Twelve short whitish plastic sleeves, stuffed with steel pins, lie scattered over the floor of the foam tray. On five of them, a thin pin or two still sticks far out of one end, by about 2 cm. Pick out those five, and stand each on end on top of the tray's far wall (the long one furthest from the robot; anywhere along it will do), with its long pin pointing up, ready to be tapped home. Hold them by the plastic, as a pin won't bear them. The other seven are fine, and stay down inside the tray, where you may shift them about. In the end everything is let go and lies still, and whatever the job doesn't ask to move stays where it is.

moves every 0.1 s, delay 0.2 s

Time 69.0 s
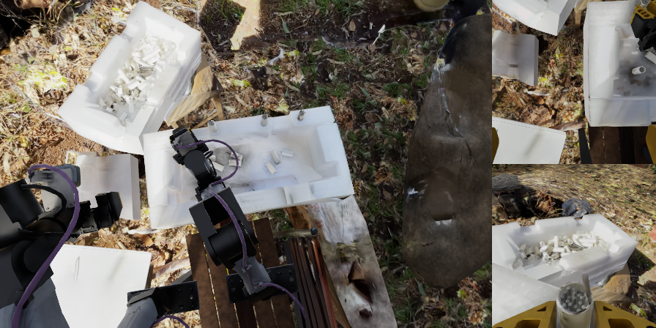C577 R450704321447521582584496555020 L420647261492588547599500516093

R494503496498498503490
R494503496498498503490
R494503496498498503490
R495503497498498503490
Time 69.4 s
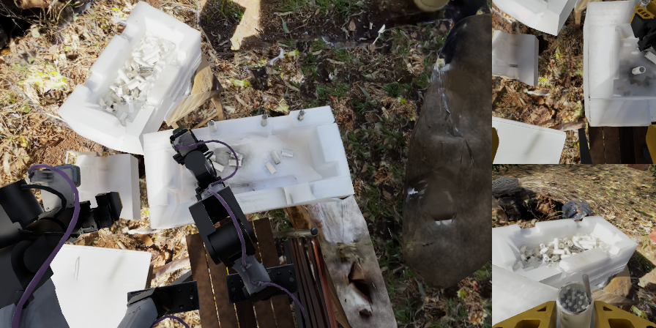C577 R450704321447520582584496555020 L420647261492588547599500516093

R495503497499498502490
R495502497
R495502497
R496503497
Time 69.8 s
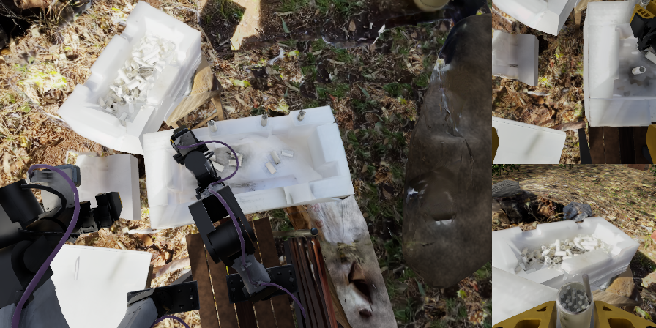C577 R450704321447519582584499555020 L420647261492588547599500516093

R496502497
R496502497
R497502497
R499502498
R501503500
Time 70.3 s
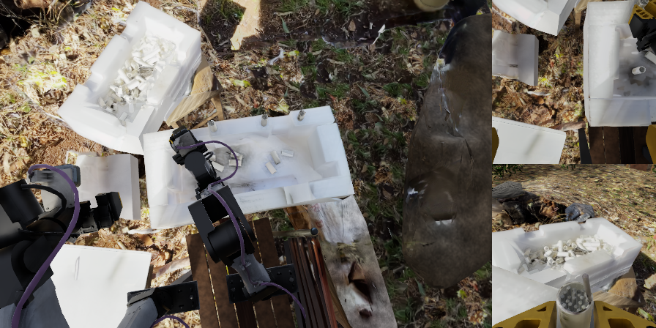C577 R449704320445518582583499556020 L420647261492588547599500516093

R502503500
R502502500
R502502500
R502502500
R502502500
R502502500
R502502500
R502502500
R501502500499500499528
R501502500499500499528
R501500501500500500523
R500487506505501502500
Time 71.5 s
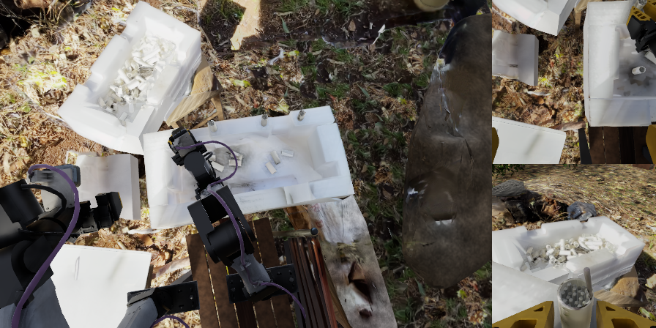C577 R448706319445522580582500557034 L420647261492588547599500516093

R500487506505501502500
R500487506504501502500
R504487500504501501500
R508487494503500499500
R515493484501498490500
R521498475498496481500
R531507472496491468500
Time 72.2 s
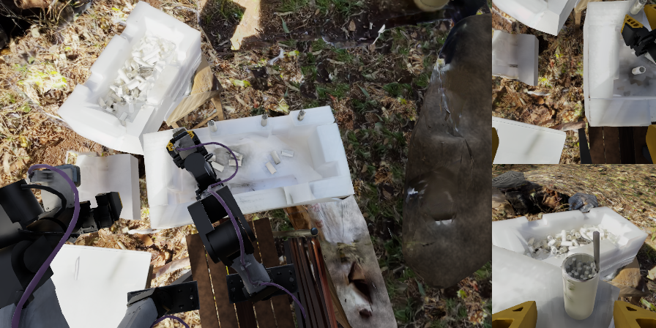C577 R449708317445525579582500557046 L420647261492588547599500516093

R539513473495486458500
R546511477496480456500
R549512477495476457500
R550517473493471460500
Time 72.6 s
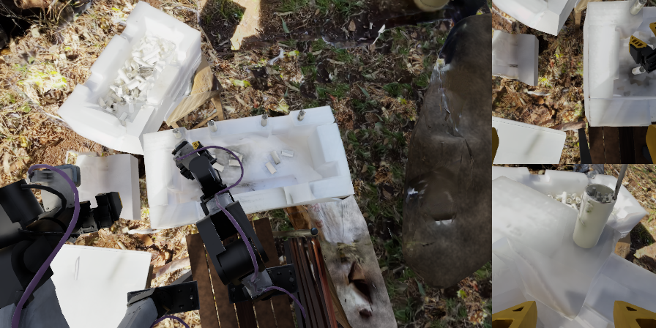C577 R457713308448547571573481566046 L420647261492588547599500516093

R549518473492468463500
R547513477492465470500
R546509481492464476500
R541505488492468484500
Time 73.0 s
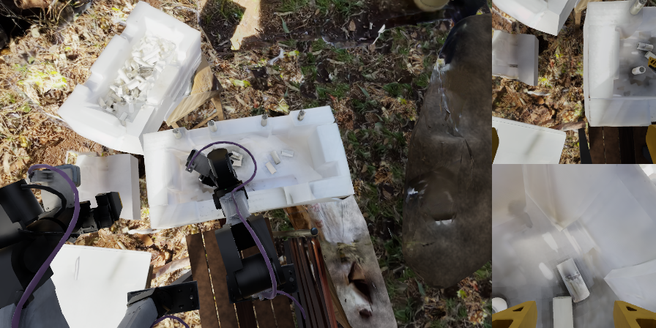C577 R474722300457574552544467584046 L420647261492588547599500516093

R537506492492472489500
R526507498493481494500
R518506503494489497500
R508500503497494500500
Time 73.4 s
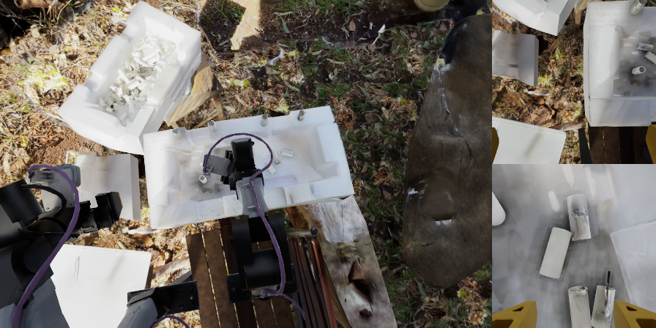C577 R487725299459585534515470594046 L420647261492588547599500516093

R503495504500497501500
R502493503
R502494503
R502494503
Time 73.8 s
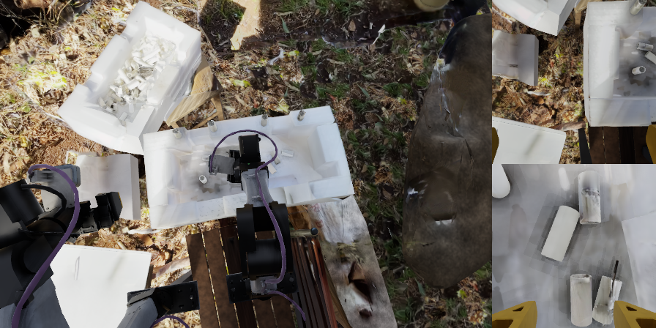C577 R490727300459587528508473596046 L420647261492588547599500516093

R502494503
R502494504
R501494504
R500494504
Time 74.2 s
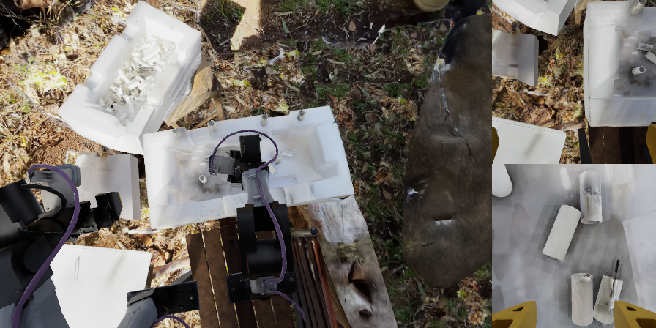C577 R490727299459587527508473596046 L420647261492588547599500516093

R500496502
R500497501
R500497501
R500497501
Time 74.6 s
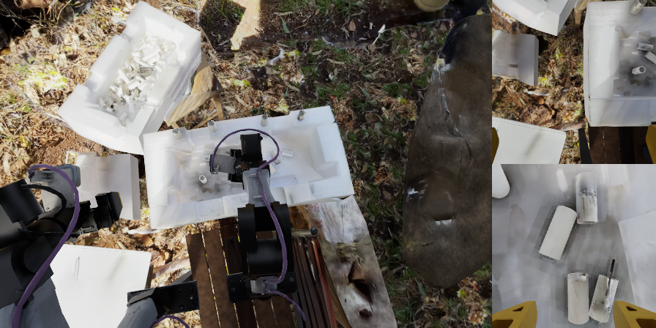C577 R491726300458587528508473596046 L420647261492588547599500516093

R500497501
R500498501
R500498501
R500497501
R500498501
R500498501
R500498501
R500498501501500500481
R500498501500500500481
R500499501500500500490
hold
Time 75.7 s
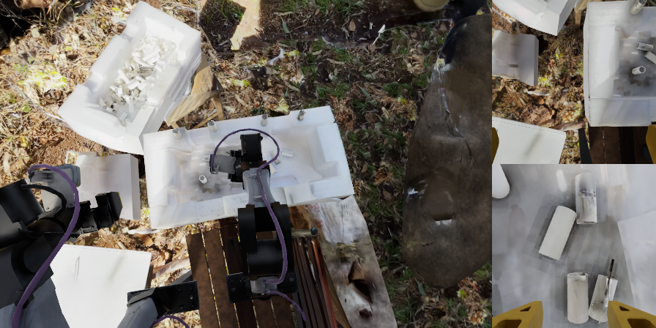C577 R491726300458586528508473596033 L420647261492588547599500516093

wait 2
R499511503
R498522505
R498533507
R498542509
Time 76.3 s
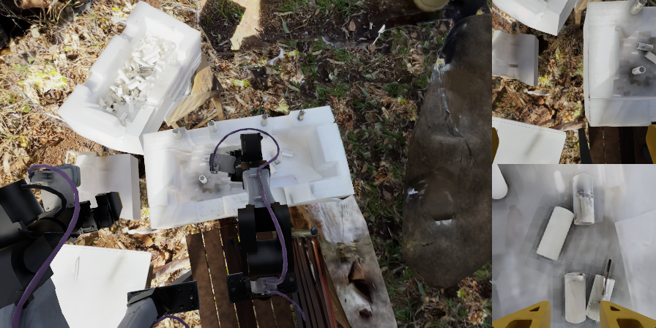C577 R491726301458586528508472596028 L420647261492588547599500516093

R498536508
R497523505
R497513504
R497513499
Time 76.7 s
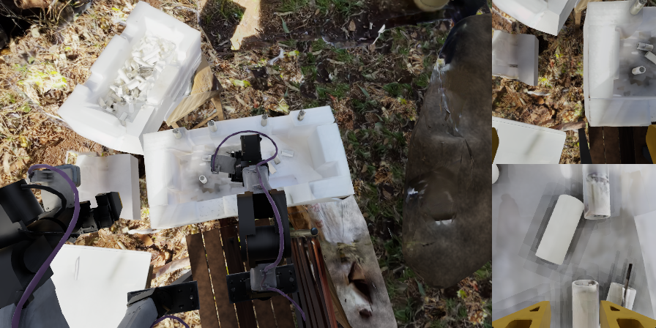C577 R490734301458587526508475597028 L420647261492588547599500516093

R498515493499500500500
R498516486493500501500
R498517481489500501500
R497517478487500501500
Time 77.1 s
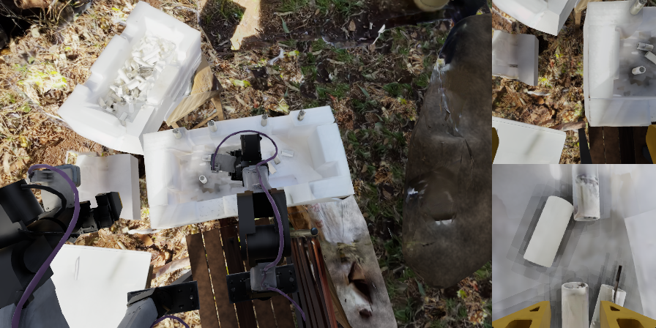C577 R490734303458586528508472596028 L420647261492588547599500516093

R497516481488500501500
R497515481488500501500
R497515481488500501500
R497515479486500501500
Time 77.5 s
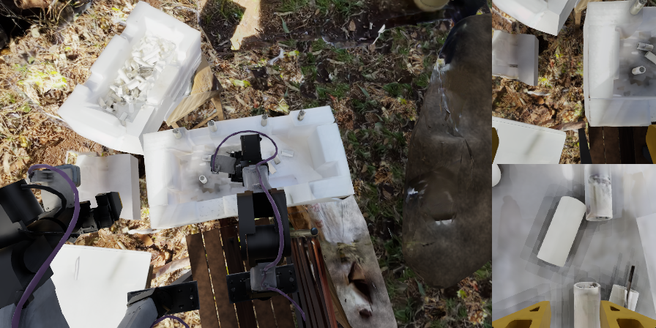C577 R490734301457587524508477597028 L420647261492588547599500516093

R497515478485500501500
R497516480487500501500
R497517481489500501500
R498518483490500500500
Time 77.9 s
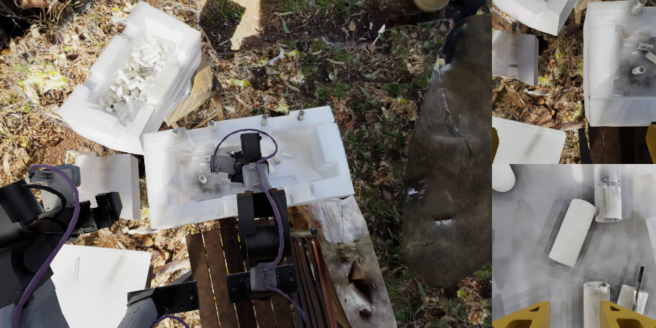C577 R490733299457588519507482598028 L420647261492588547599500516093

R498518485491500500500
R498518486492501500500
R498517487492501500500
R499515488493501500500
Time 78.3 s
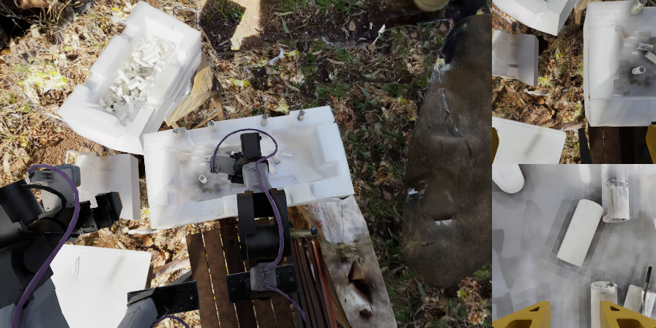C577 R490734297457589517507485599028 L420647261492588547599500516093

R499509492495501500500
R499504495
R499501497
R499501498
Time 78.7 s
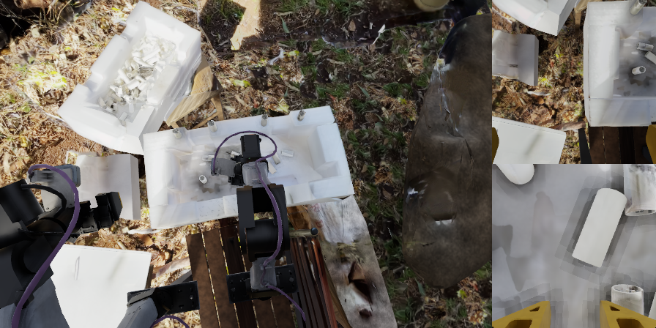C577 R490737295457589512508491599028 L420647261492588547599500516093

R499501498
hold
hold
hold
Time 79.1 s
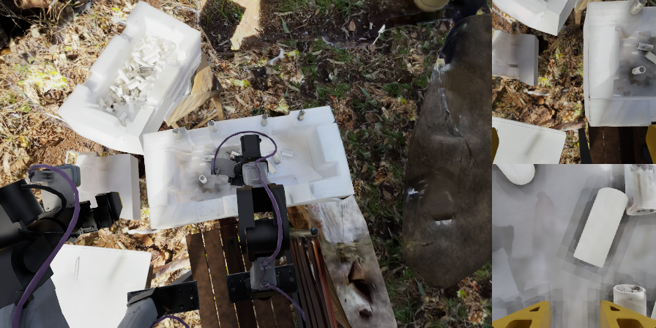C577 R490737295457589512509491599028 L420647261492588547599500516093

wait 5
R502489498498502500505
R503478496496505499505
R506461509501519499500
R508442527509533498500
R510437537511548497500
R513444537509559498500
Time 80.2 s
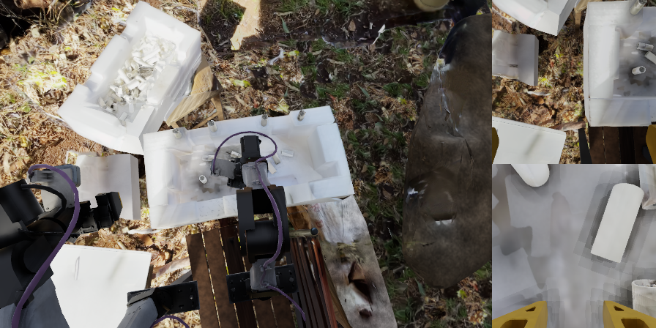C577 R490735292458590509517498599032 L420647261492588547599500516093

R515461532506564502500
R517470530507566505500
R517474530510567509500
R516474532514567511500
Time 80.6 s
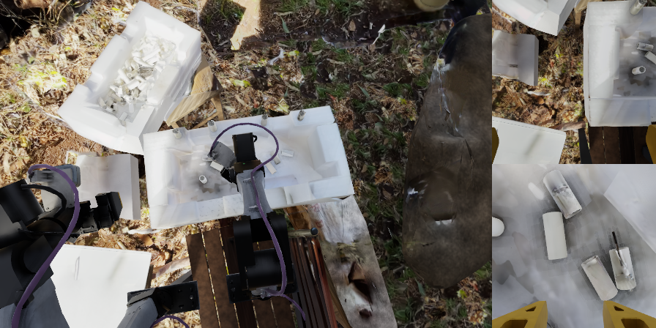C577 R491722297469591528562497579032 L420647261492588547599500516093

R515479532516565513500
R514484531516564514500
R513490528516557513500
R512496525515550511500
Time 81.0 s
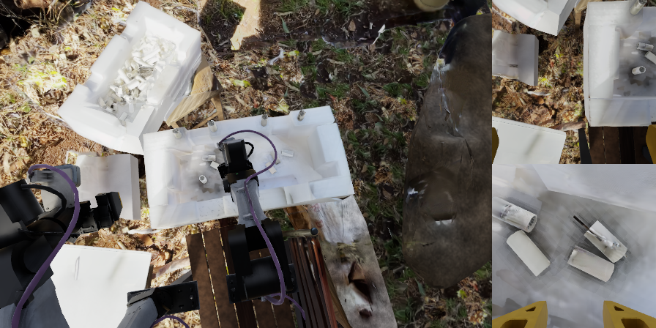C577 R492724298483590540595504531032 L420647261492588547599500516093

R510499520512535506500
R508502516510523502500
R508496516509514500500
R508491517510510498500
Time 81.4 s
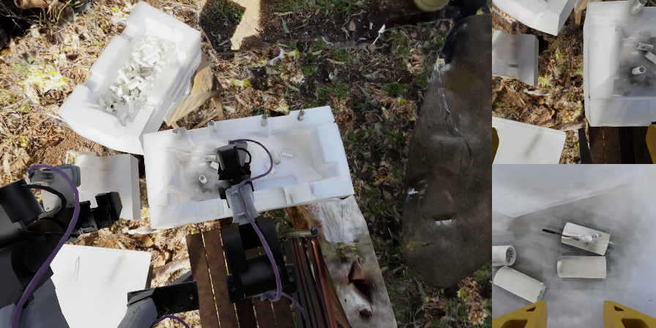C577 R493727298493589546599512491032 L420647261492588547599500516093

R508488519511507498500
R507488519511506497500
R507488518511505497500
R507488517510504496500
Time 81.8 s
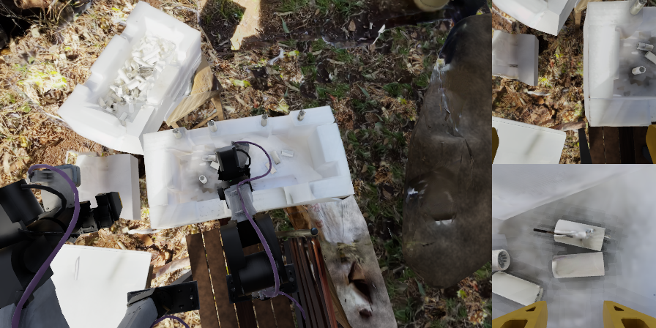C577 R493729298495589546598514485032 L420647261492588547599500516093

R506490515509503497500
R504491512507502498500
R503493509505502499500
R502495505
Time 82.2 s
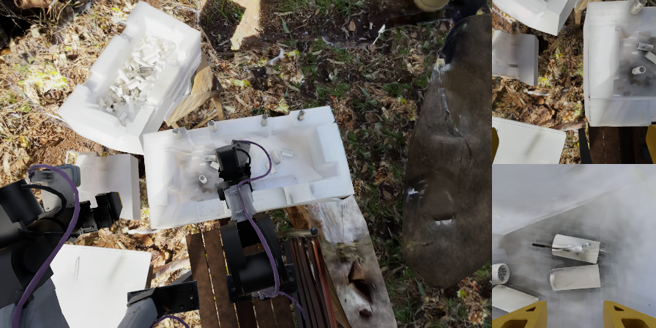C577 R494727301498586551598513483032 L420647261492588547599500516093

R501497502
R500498501
hold
hold
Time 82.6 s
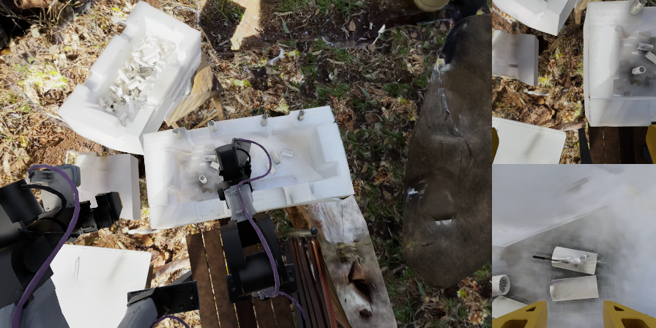C577 R495726303500584554598512482032 L420647261492588547599500516093

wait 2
R499499500500499500530
R499499500500499500530
R500499500500499500516
hold
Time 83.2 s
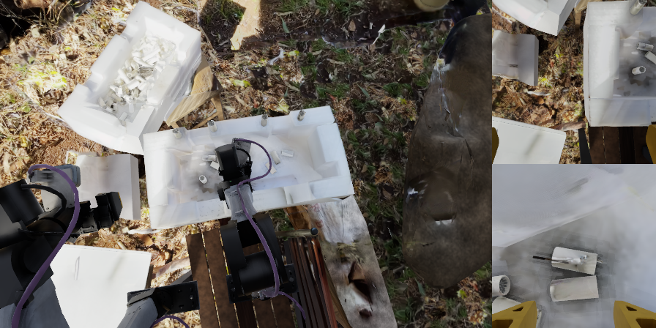C577 R495726303500584554598512482054 L420647261492588547599500516093

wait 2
R499508502
R498516504
R497522505
R498522503
R498521503
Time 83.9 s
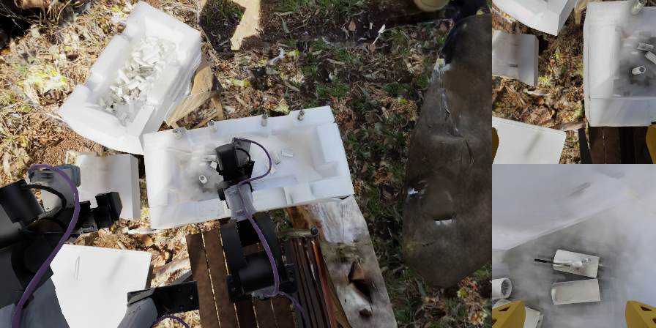C577 R495727303500584555598512482062 L420647261492588547599500516093

R498517504
R498518503
R498518502
R498517502
